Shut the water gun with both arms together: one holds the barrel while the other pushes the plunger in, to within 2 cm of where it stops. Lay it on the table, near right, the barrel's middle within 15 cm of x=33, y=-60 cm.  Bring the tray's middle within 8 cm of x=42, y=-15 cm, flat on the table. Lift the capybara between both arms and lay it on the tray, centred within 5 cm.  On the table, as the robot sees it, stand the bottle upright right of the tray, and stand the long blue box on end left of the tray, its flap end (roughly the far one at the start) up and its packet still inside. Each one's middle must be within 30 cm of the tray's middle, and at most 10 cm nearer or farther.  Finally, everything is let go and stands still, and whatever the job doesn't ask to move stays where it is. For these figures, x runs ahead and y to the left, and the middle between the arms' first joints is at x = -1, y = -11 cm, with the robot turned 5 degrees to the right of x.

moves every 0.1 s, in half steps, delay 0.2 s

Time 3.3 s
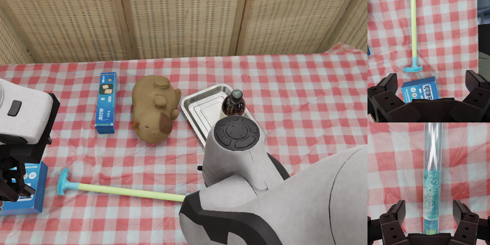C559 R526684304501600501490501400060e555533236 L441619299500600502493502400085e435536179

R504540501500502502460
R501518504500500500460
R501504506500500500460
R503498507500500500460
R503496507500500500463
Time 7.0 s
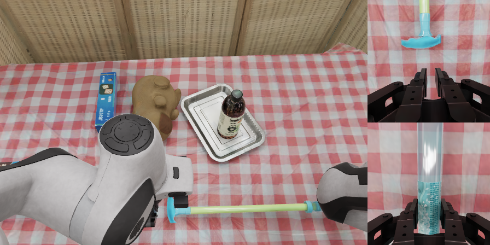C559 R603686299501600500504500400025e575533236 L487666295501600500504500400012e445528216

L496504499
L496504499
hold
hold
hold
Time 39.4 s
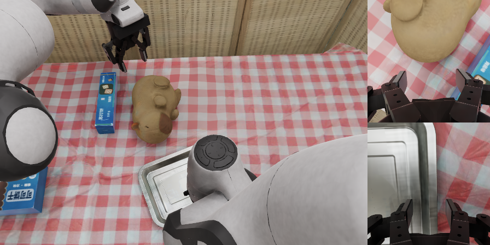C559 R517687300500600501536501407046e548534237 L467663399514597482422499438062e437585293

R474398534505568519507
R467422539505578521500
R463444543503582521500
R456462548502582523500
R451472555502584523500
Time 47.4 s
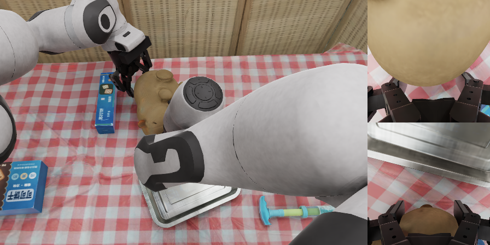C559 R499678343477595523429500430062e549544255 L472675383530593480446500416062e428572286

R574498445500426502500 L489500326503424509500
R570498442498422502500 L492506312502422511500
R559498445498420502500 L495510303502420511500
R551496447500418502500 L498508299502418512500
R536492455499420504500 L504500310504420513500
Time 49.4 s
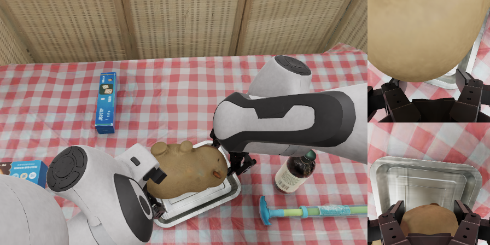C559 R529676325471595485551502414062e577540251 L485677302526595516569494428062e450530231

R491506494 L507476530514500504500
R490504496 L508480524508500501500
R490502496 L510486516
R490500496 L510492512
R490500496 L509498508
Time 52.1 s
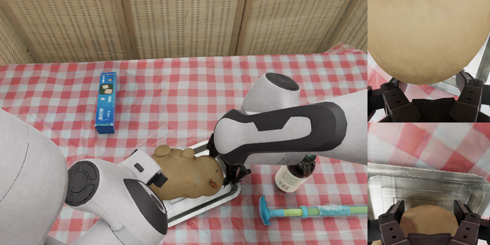C559 R528689323470593480552499414066e582548259 L483686307521595523571502430065e435540258

R528500525506502499510 L483494477496506501510e519474458
R540482531507502497500 L470476473491504509500
R549468534505502497500 L462458470485504516500
R559440536 L451418476480500525493e618412243
R565414535 L439376476474496534493e595422213
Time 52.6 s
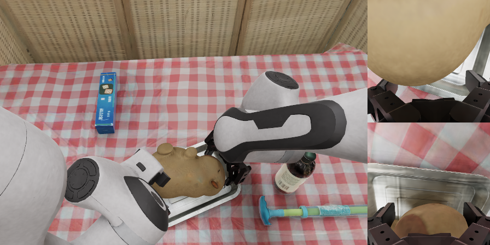C559 R528688325470593481551499414085e582547259 L485686306524595519569497427085e437538253

R569374527507500497500 L407360511466476537495e556440266
R568344519507500497500 L370362550459458540500e521462341
R561336502507500495500 L347390597455442539500e479488456
R555342485507500493500 L345426633456432535500
R548378477507500493500 L368474651454430523500
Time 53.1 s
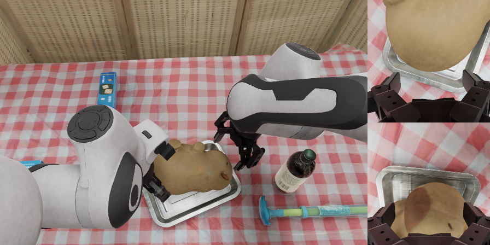C559 R534669330468593480551500414085e580541250 L480666314510599504576495435078e446530234

R542412476507500493500 L396514656451430514500
R539450482507502493500 L418542661450434508500
R535478485505502497500 L426556668450436506500
R532494489 L428562673452440507500
R530498493 L430560671454444507500
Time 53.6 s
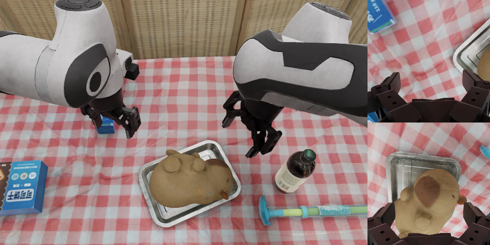C559 R536652328471594481552499415085e570533238 L459656344498599483596497473078e436537251

R529498497506502499500 L447554627467460505500
R527496498506502499500 L450546624475468504500
R524496500506502499500 L445534619477472504500
R520496501507502497500 L446528599479478505500
R512498502 L451532581483484503500
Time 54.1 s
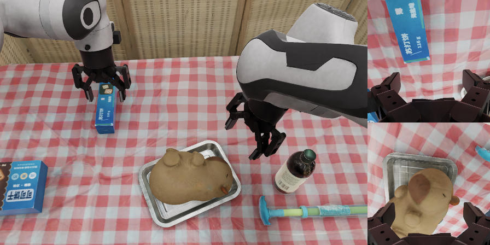C559 R539652327470593481552499415085e569532236 L451661368502594466600498500078e429559279

R504500503 L462536549488490502500
L470534524490494500500
R496502501 L475530506490496500500
R493502503 L474524498492498501500
R493502503 L473520494492498501500
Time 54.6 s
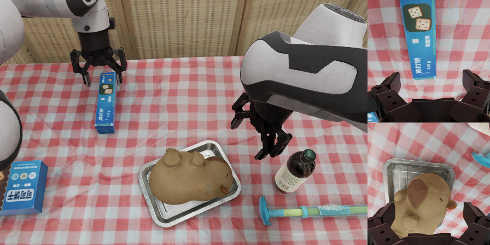C559 R541652327471594483551500414085e566532234 L448663379503592462600500507078e431574289

R493502503 L471520491494498501500
R496502501 L475520492
L483516495
L490508496
L496500497
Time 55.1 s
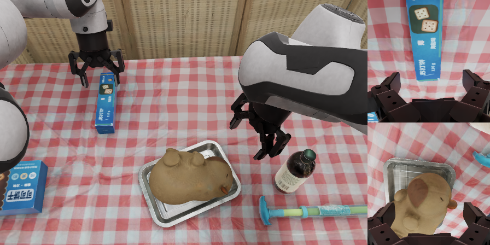C559 R540652327471594484552501414085e566531234 L445665379502591459600501508078e431577290

L500496498
L502494498
L502496498
L502496498
L500496498
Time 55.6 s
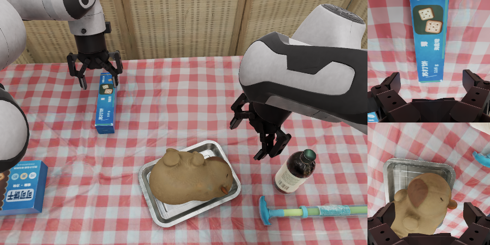C559 R540652327471594483551501414085e566532234 L444666379503591459600501508078e430577290

L500498498
L498498498
L498498498
R500498502
hold
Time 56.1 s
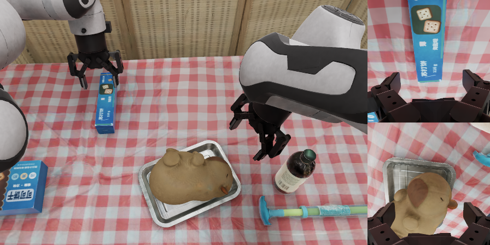C559 R540652327471594483551501414085e567532234 L445666379503591459600500508078e430577290

hold
L500514490
L501530484
L500562472
L501588466
L500604460
L501608456
L500588462
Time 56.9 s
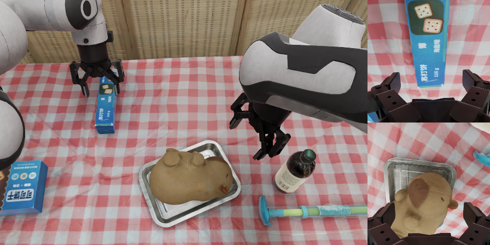C559 R540652327471594483551501414085e567532234 L445676375503591458600500507078e429577290

L499568469
L499540484504496503460
L497520495506494503460
L495508503506494503460
L495504505506494503460
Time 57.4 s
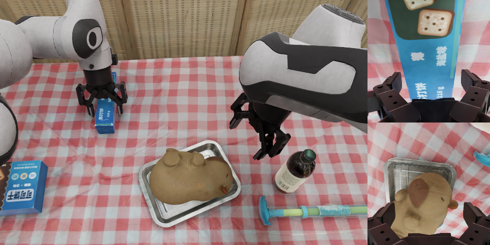C559 R540652327471594483551501414085e567532234 L445688369504590457600499506065e427577290

L495504503506494503460
L497506504506494503460
L498504502504494503460
L498504502502496502460
L498504502
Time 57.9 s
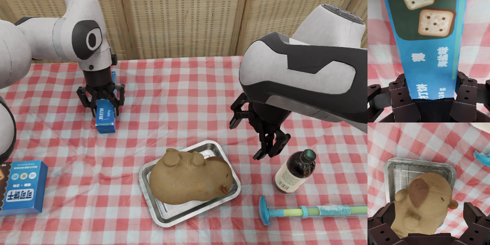C559 R540652327471594483551501414085e567532234 L445688369503591458600499507049e427576289

L498506502
L500506500
L500504500
L502492500506500501490
L502478502514500500490
L502452502524500502490
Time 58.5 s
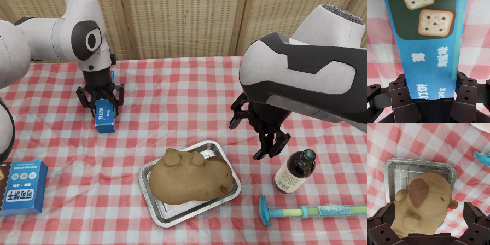C559 R540652327471594483551501414085e567532234 L445688369503591459600500508049e427574288

L502430500532500501490
L501422492528500502490
L501424484522500502490
L505442481512500502490
L509464481
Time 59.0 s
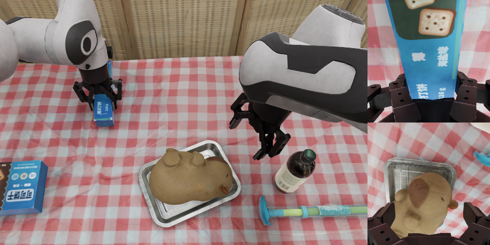C559 R540652327471594483551501414085e567532234 L444680372502597476600500508049e427565283

L512480486
L513488492
L513490496
L512488500
L512486502
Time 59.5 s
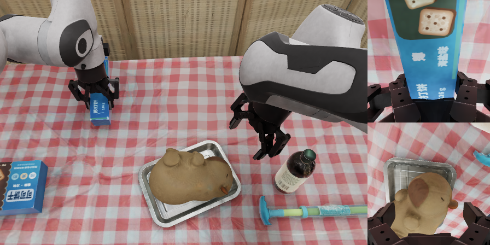C559 R540652327471594483551501414085e567532234 L443678370500598478600501508049e427559279

L508488501
L504492499
L500496498
L499500496
L499500496
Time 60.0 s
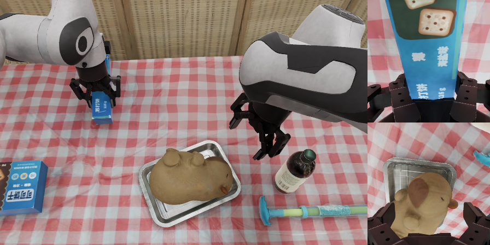C559 R540652327471594483551501414085e567532234 L445676370502598479600500508049e426559279

L499500496
hold
hold
hold
hold
hold
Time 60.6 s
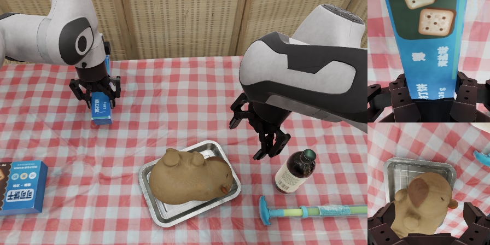C559 R540652327471594483551501414085e567532234 L445676369502598478600500508049e426557277

L501498496507506497490
L502496490513512496490
L502492476528528492490
L500488462540540488490
L497482443551552486490
L492476426557558487490
L491472416559562485490
L492472412561562485490
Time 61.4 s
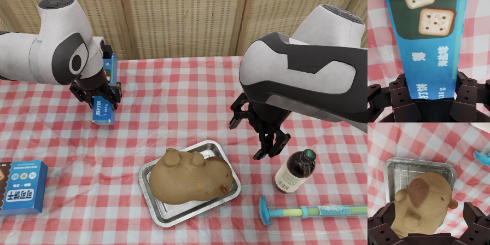C559 R540652327471594483551501414085e567532234 L447675366508600500599492486049e423550268

L490474411561562484490
L489480417559560485490
L487486439546544491490
L488490445545544485490
L500490449549550475490
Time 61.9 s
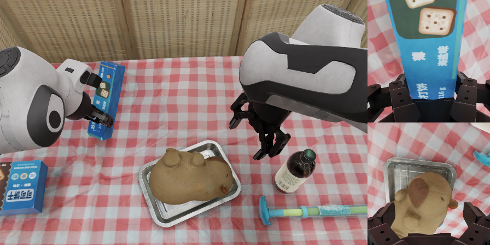C559 R540652327471594483551501414085e567532234 L447671351526593527586491449049e412541252

L512492449551558462490
L514494452553560448490
L519492458553560438490
L528488462552560429490
L534484467550558427490
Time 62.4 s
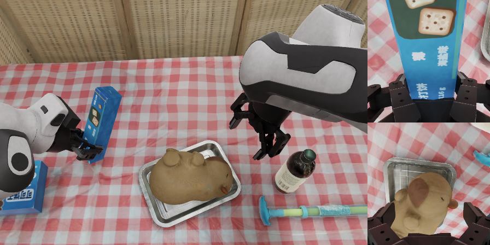C559 R540652327471594483551501414085e567532234 L444674335549582530561492421049e387552237

L533484469550556427490
L527490482545546436490e401720409
L522498491539538447490e436686441
L517514507530524462490
L514528516522514475490
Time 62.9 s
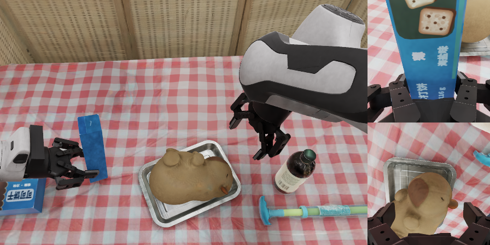C559 R540652327471594483551501414085e567532234 L448675323583552521528493404049e360583218

L509538520514508486490
L507544519511504492490
L505536519509504495490
L505526517507504497490
L505518517506502499533
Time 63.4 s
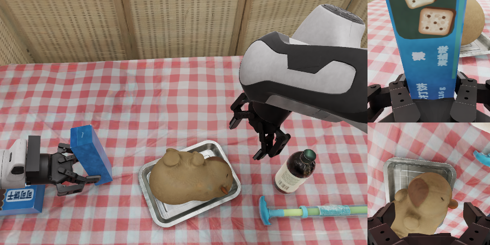C559 R540652327471594483551501414085e567532234 L449680323589542519523497403049e357596215

L504514515506502499533
L504514515506502499533
L502514514506502499525
L502514512504502499516
L503512509504502499506
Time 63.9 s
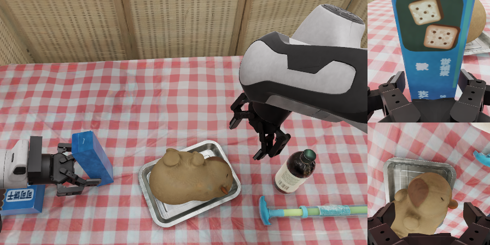C559 R540652327471594483551501414085e567532234 L449680324589542519522498402076e357598216

L503508505
hold
hold
hold
L496498497
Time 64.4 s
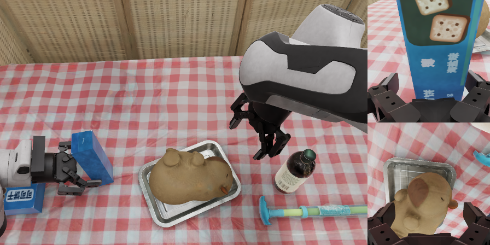C559 R540652327471594483551501414085e567532234 L450682325589540519521500402082e356601217

L496498497
L496498497
L481490493
L465484490
L442470485
L422460481
L411446476
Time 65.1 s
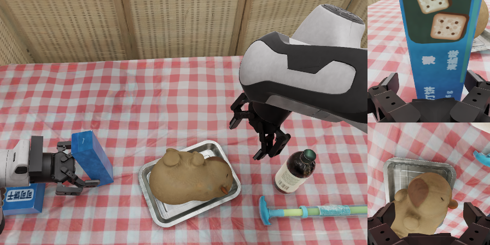C559 R540652327471594483551501414085e567532234 L447681325590540519521500402082e356600214

L405436473
L423442475e517436446
L440450480e516440464
L470468487
L489480492
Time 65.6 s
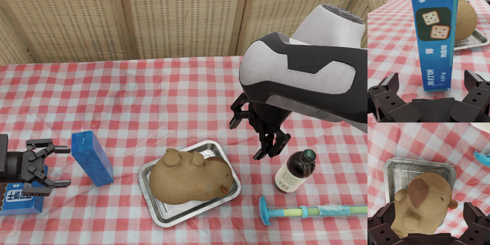C559 R540652327471594483551501414085e567532234 L430672322589540520521501402082e358596204

L501488496
L505490497
L503494496
L503496496
L503498496
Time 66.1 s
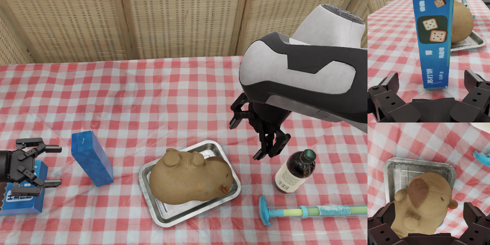C559 R540652327471594483551501414085e567532234 L429670321590540520521501402082e359592202

hold
hold
hold
hold
hold
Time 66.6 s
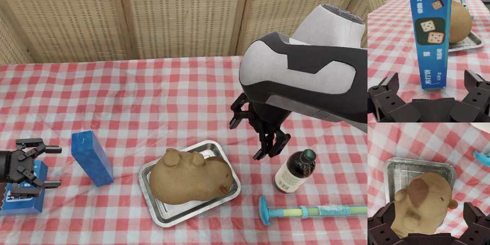C559 R540652327471594483551501414085e567532234 L429669320589541519521500402082e359590203

hold
hold
hold
hold
hold
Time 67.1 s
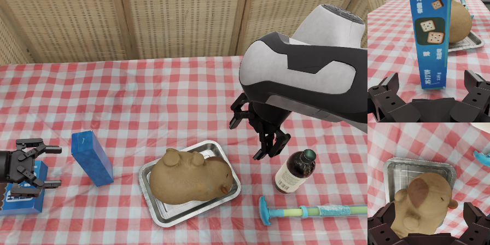C559 R540652327471594483551501414085e567532234 L429669320589541519521500402082e359590203

hold
hold
hold
hold
hold
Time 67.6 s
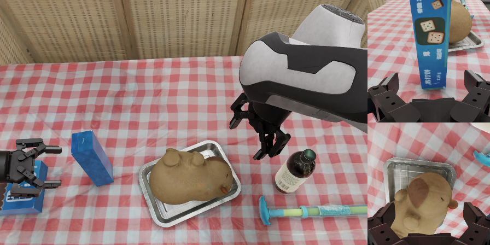C559 R540652327471594483551501414085e567532234 L429669320589541519521500402082e359590203

hold
hold
hold
hold
hold
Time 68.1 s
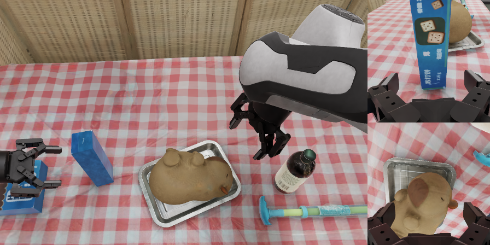C559 R540652327471594483551501414085e567532234 L429669320589541519521500402082e359590203

done
